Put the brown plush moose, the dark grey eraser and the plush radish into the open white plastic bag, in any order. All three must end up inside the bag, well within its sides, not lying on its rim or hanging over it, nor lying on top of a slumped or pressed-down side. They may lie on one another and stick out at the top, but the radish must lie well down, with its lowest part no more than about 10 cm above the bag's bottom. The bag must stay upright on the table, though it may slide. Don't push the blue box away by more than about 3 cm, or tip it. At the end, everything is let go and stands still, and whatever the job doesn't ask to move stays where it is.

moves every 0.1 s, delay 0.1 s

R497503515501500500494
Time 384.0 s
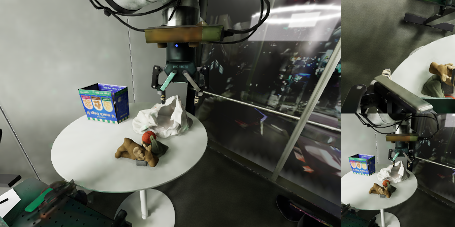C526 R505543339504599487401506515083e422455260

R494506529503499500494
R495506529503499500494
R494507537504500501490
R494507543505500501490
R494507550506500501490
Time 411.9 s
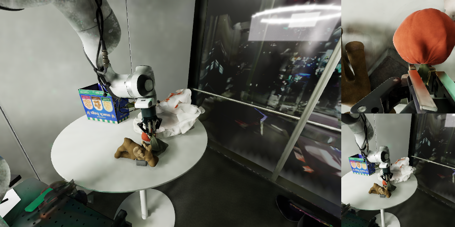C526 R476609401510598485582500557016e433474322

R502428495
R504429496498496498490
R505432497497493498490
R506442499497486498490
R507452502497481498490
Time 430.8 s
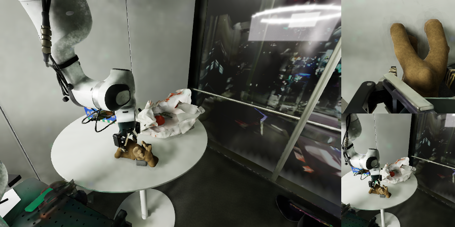C526 R453613379500600500547500588058e430462304

R500500503500498500460
R500501501500498500460
R501502501499499500460
R501502500499499500460
R501501500499500500460
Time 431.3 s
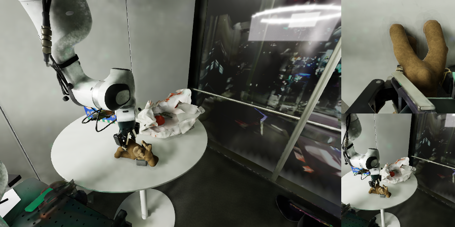C526 R453613380500600500545500589050e430463304

hold
hold
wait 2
R501486499
R501471499
R501453498
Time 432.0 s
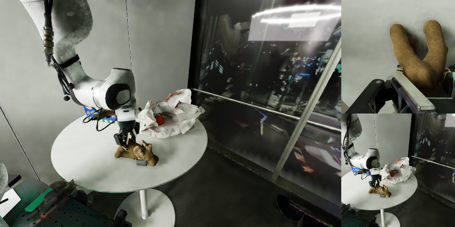C526 R453613381500600499545501589050e430462304

R501437497
R503428496501496499490
R504425495502493499490
R506435496502486499490
R508447497501479499490
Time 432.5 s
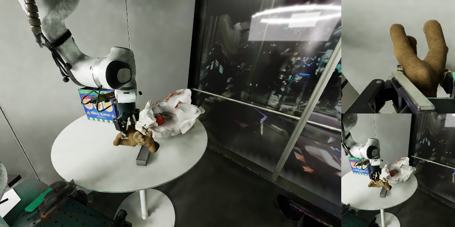C526 R453591383499600499539501592050e428458292

R509461498501475499490
R511471499500474499490
R511478500500473499490
R512480501500473498490
R512481502500473498490
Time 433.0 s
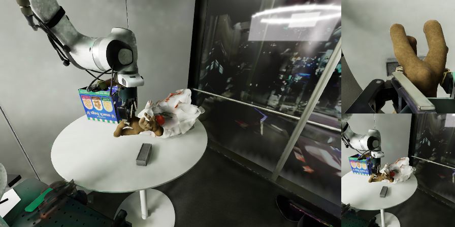C526 R455582384498600500511500599050e427456285

R511481503500473498490
R511481503500472499490
R511482504500472499490
R512483505500472499490
R513484506500473499490
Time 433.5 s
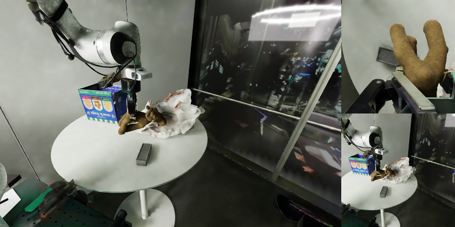C526 R459576387499600500472500596050e428456285

R513484507500473499490
R514485508500472498490
R515486510500472498490
R516487511499472498490
R518488513499473498490
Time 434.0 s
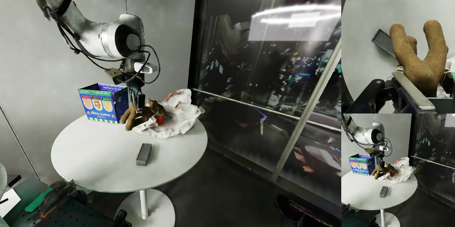C526 R462572390499600501444499583050e428457286

R519488514499473498490
R521489516499473499490
R522489517499472499490
R523490518499474499490
R522491518500477499490
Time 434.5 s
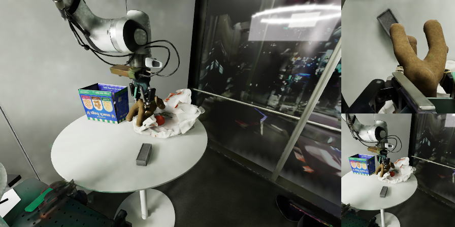C526 R469568396499600500417500555050e430458291

R519492516500481499490
R513494512500488500490
R510494510500490500490
R509494509500492500490
R509494508500492500490
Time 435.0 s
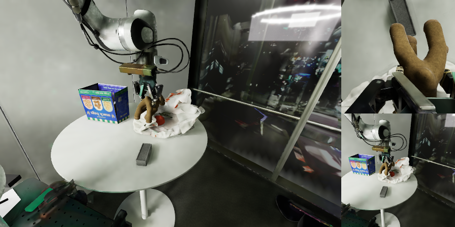C526 R474567400500600499408501539050e431459296

R509494508500493501490
R509494508500493501490
R509494509501493501490
R507495507501495501490
R504495505501497501490
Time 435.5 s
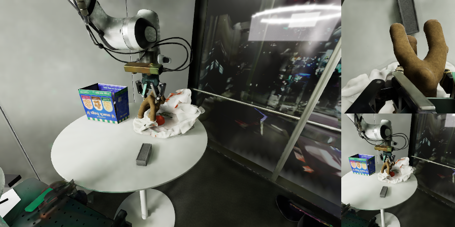C526 R477566403500600499405501530050e432460298

R502496503
R501495502
R501495501
R501496501
R500497500
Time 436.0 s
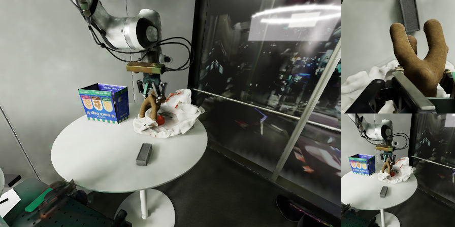C526 R477565403500600500404500529050e432461299

R499499500
R498499500
R497500500
R498500500
hold
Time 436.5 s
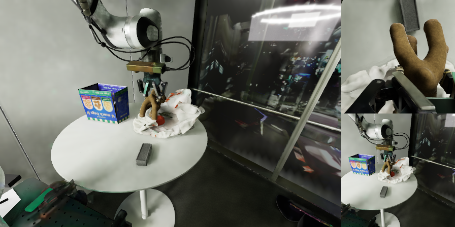C526 R477565404500600500404500529050e432461299

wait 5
R504506511
R508512522500499499490
R513519534
R517524544501498499490
R519527548
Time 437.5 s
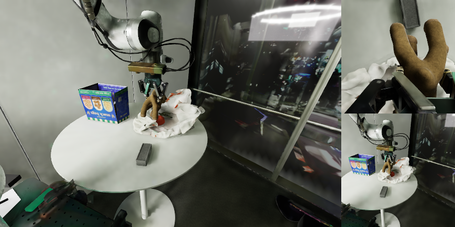C526 R478567407500600500404500529050e433463303

R521528550
R523529551502497499490
R524528551502497499490
R525530550502497498490
R525532548501497497490
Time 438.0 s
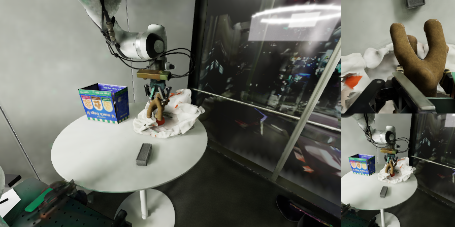C526 R484576423501600500403501526050e436473319

R522531544501497497490
R522534542501498496490
R523536541500498496490
R522533536500499496490
R525536533499500494490
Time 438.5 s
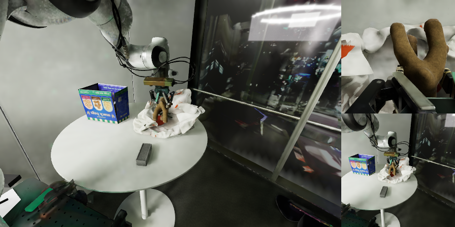C526 R488586435504600499403504524049e438483330

R526536529498502493490
R525531523498503493490
R525529518497504492490
R524525513497504492490
R522522510497505492490
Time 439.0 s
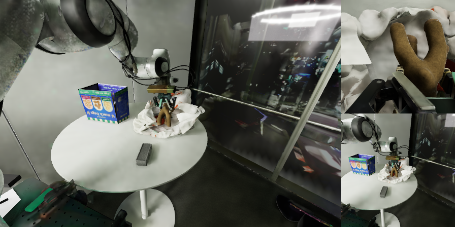C526 R494598443510599497404510525049e441496339

R519518508498504493490
R516516506498504494490
R515514505498503494490
R514512503498503494490
R513512503498503494490
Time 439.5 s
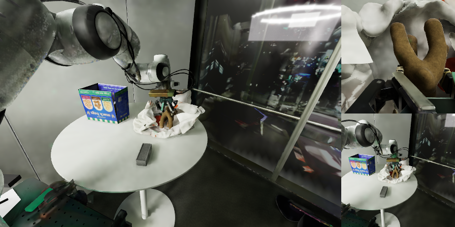C526 R497604445513599496405514528049e441503342

R513512502498503494490
R513512502498503494490
R512510501499503495490
R511507501499502496514
R510505501499502496514
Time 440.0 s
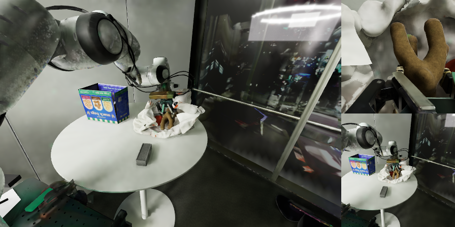C526 R498606445516599494406517529049e441505343

R510504501499502496514
R509504500499501496508
R509505499499501496500
R508505499499501497500
R506504500
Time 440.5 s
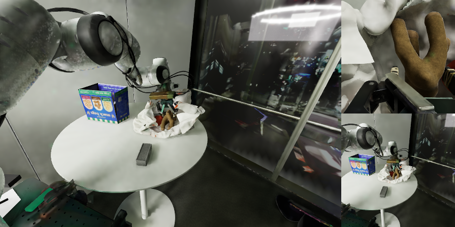C526 R499607445518598494406519530063e441506344

R504502501
R502501501
hold
hold
hold
